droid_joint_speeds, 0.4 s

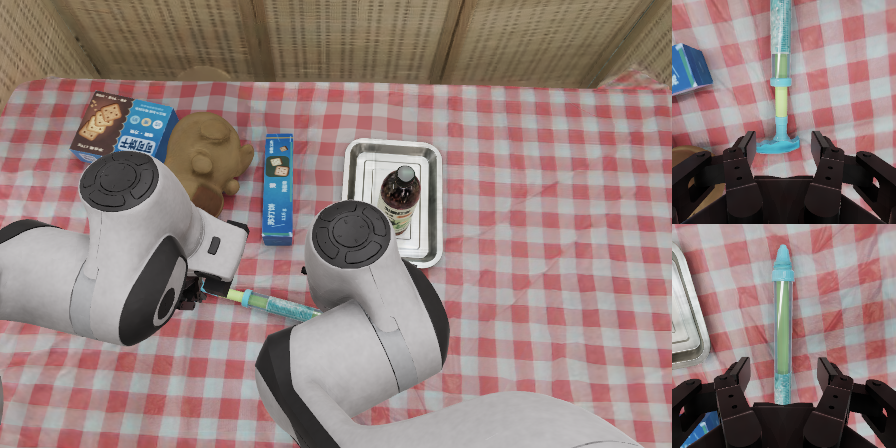R joints 10 1 21 -145 -1 146 85, 394 -15 127, 0 0 -100, -99 15 0, 60. L joints -5 -3 -2 -151 -1 148 47, 423 199 126, 1 0 -100, -99 15 -1, 50. Camera 239 -14 866, 37 3 -93, 11 -99 1

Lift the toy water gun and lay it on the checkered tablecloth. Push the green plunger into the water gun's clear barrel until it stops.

[0.00, 0.00, 0.00, 0.01, 0.00, 0.00, 0.00, 0.29, 0.00, 0.00, 0.00, 0.00, 0.00, 0.00, 0.00, 0.41]
